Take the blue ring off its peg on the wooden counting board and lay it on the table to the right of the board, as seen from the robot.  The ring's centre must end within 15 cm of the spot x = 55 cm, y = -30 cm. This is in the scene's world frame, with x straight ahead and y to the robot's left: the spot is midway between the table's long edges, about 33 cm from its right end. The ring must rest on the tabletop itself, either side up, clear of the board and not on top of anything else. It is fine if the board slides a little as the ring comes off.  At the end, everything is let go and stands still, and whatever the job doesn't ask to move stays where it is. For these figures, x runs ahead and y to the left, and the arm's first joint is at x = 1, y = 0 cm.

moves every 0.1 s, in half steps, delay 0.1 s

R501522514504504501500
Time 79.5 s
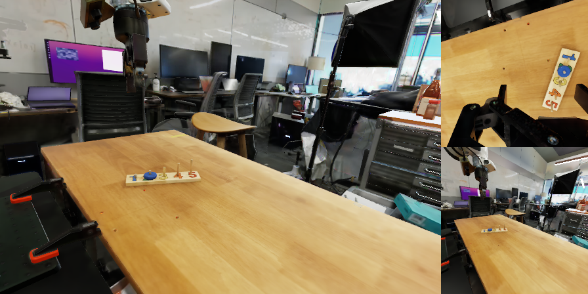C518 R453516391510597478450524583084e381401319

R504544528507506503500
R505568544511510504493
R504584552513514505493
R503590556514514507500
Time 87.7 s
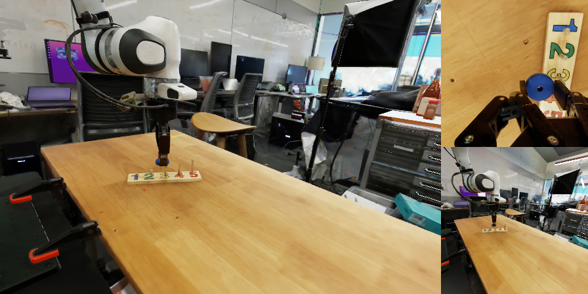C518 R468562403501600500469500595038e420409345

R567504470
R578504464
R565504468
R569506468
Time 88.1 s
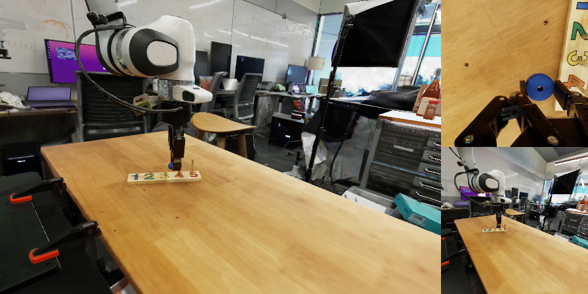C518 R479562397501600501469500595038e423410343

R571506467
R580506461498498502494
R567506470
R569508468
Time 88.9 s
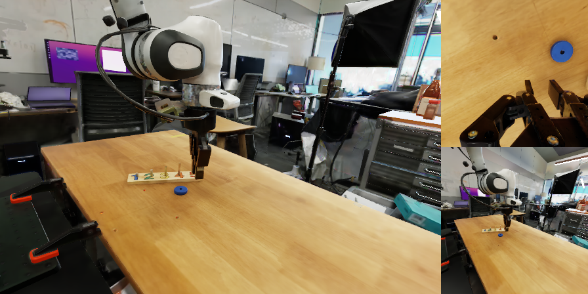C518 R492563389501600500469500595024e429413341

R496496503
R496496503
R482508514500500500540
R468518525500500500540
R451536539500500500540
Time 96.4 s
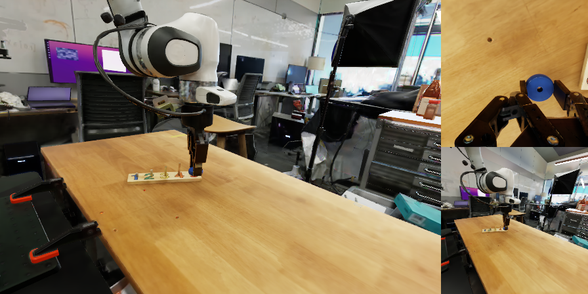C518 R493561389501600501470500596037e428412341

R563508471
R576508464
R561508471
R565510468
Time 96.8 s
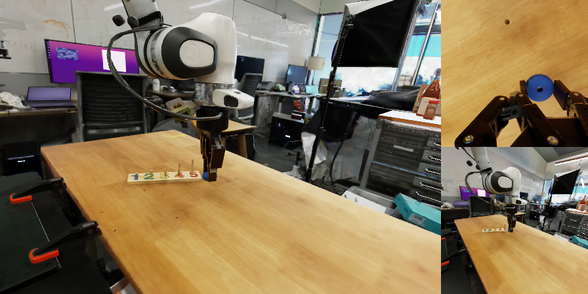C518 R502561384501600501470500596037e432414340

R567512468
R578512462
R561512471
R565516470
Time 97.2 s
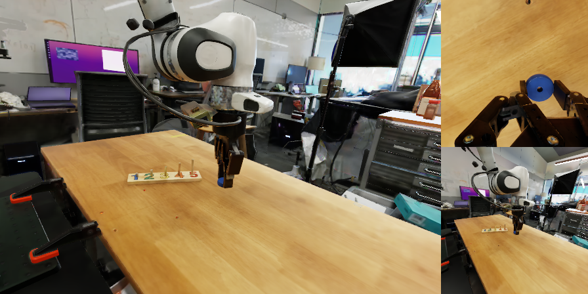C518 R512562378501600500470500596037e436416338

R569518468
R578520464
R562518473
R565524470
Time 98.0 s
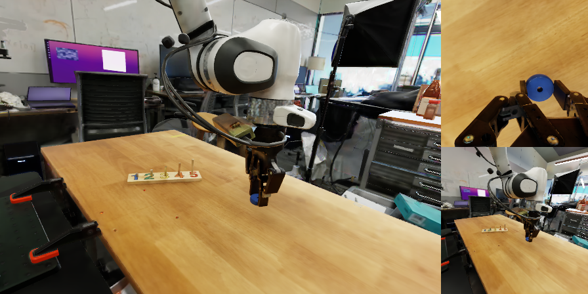C518 R531566366501600500470500596037e447424336

R564546473
R553540479
R547546482
R540550488
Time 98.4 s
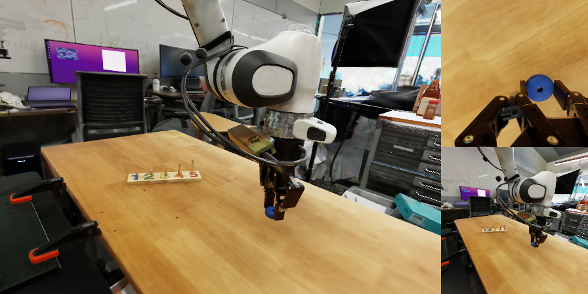C518 R538571362501600500470500596037e452429334

R531548494
R524546497
R518536498
R515528501
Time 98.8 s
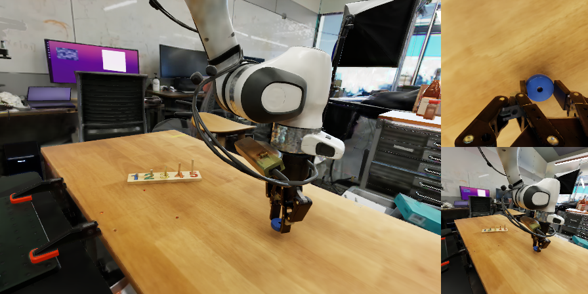C518 R540577361500600500470500596037e456434334

R513518502
R513512502
R510510500
R510508500
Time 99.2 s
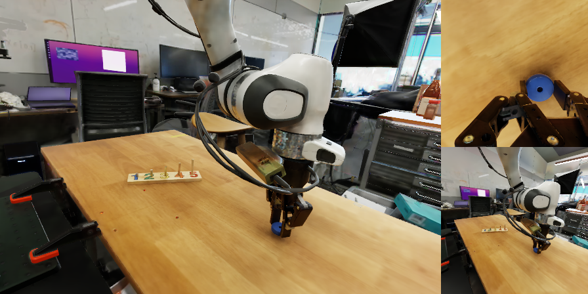C518 R541578361499600500470499596037e457435335

R508510500
R508510500
R508510500
R508508500
R508506500
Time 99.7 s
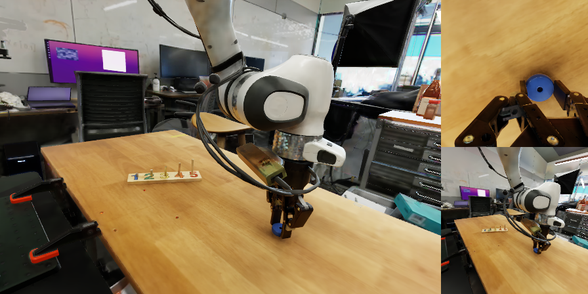C518 R541579361499600500470499595037e458436335

R506506501
R505504503500498500523
R503504504500500500523
R501502504500500500522
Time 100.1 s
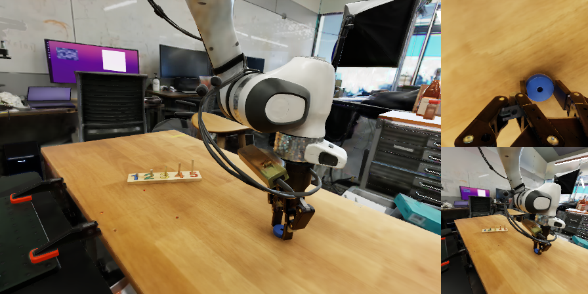C518 R542580361500600500469500595042e458436335

R500500502500500500513
R498486502500500500514
R498470502500500500510
R498436500500500500519
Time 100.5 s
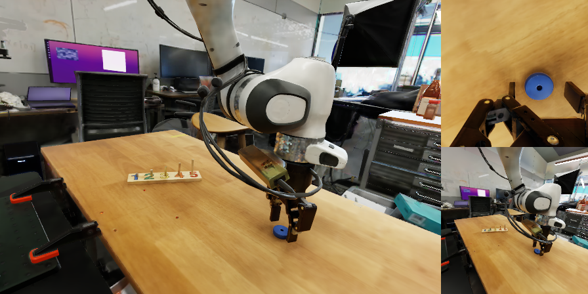C518 R542580361500600501469499595067e458436335

R494402499498500500512
R487372497498500502510
R479352496
R472386493
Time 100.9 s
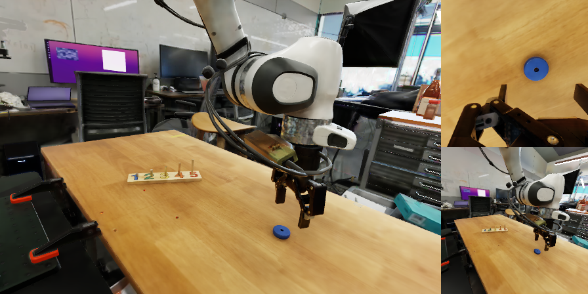C518 R546566362502600501470500595083e454431334

R466428495
R462470493499500506500
R462494493499500506500
R466500495499500506500
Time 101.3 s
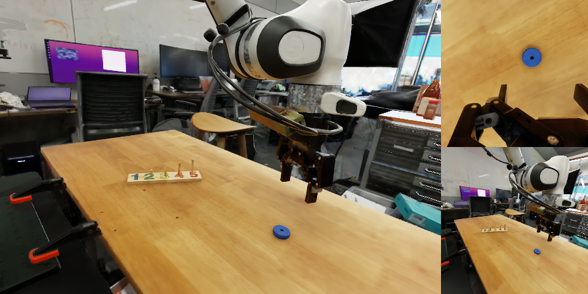C518 R545558361502600500470500595083e450426334

R471496496
R477490497
R485488497
R491488496
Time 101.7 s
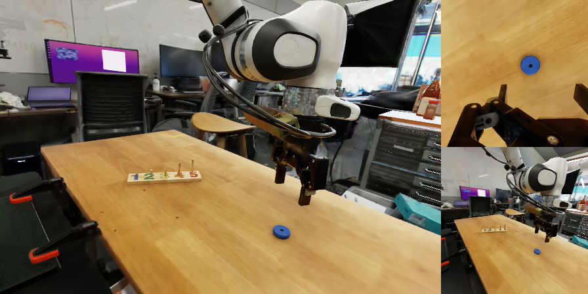C518 R542558361500600500469500595083e449425333

R495492495
R499498496
hold
R502504502
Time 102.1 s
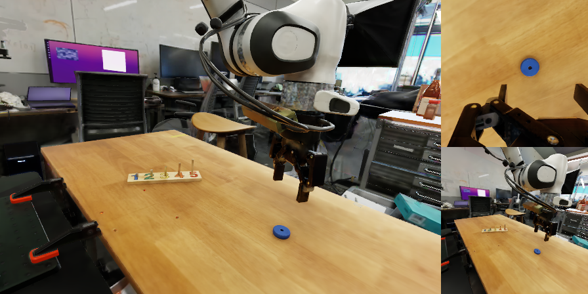C518 R541557361500600500470500595083e448424333

R502504502
R502504502
R504504501
R504504501
R504504501
R504504501
R504504501
R504504501
R504504501
R504502501
R504500501
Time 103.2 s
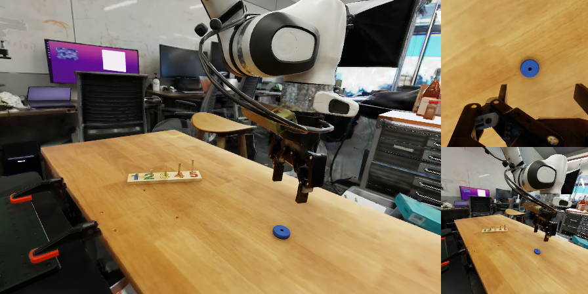C518 R541557361499600500470500595083e448424333

R506500501
R506500501
R504500501
R504500501
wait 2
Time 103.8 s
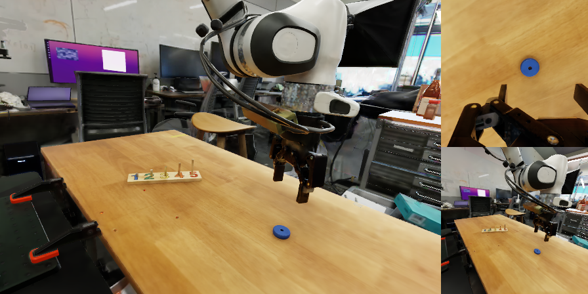C518 R542557361500600500470500595083e448424333

hold
hold
hold
hold
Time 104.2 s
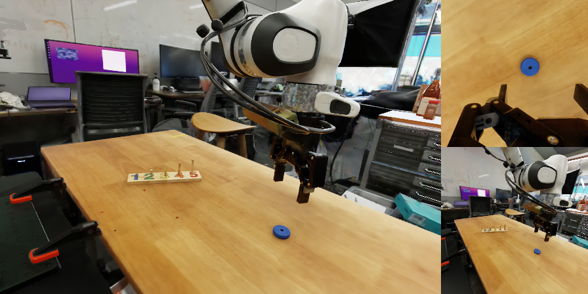C518 R542557361500600500470500595083e448425333

hold
hold
hold
hold
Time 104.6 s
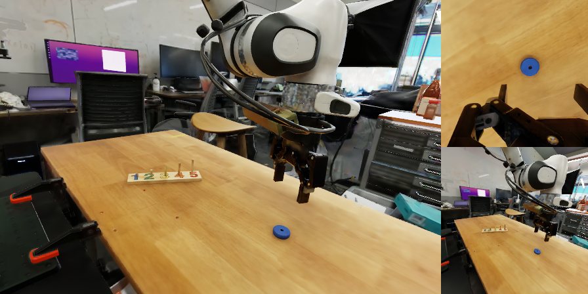C518 R542557361500600500470500595083e448425333

done
